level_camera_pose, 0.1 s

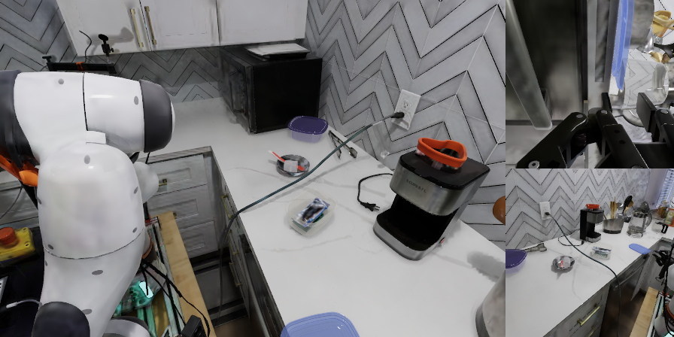R 27 579 129, 100 0 -4, 0 -100 0, 32. Camera 583, -1 58 82, 100 2 0
R507645282600500496500400500032

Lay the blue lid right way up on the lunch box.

R512645282600500496500400500032
